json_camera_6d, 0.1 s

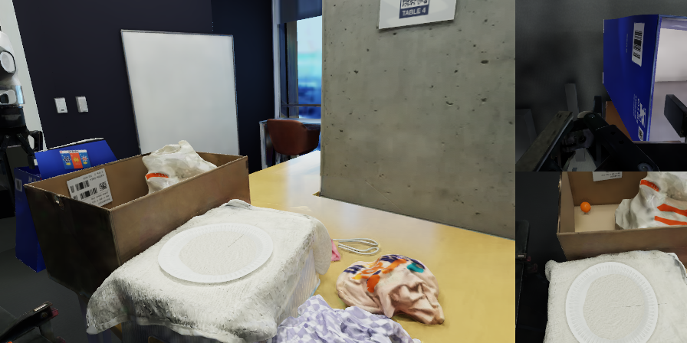R -652 -8 843, 2 97 25, 56 -21 80, 63. Camera 481, -4 -96 -27
{"arm": {"position": [-0.652, -0.008, 0.843], "rotation": [-0.831, -0.123, 0.543, 0.556, -0.213, 0.803], "gripper": 0.063}}

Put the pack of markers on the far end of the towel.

{"arm": {"position": [-0.652, -0.074, 0.813], "rotation": [-0.910, -0.099, 0.402, 0.410, -0.353, 0.841], "gripper": 0.089}}
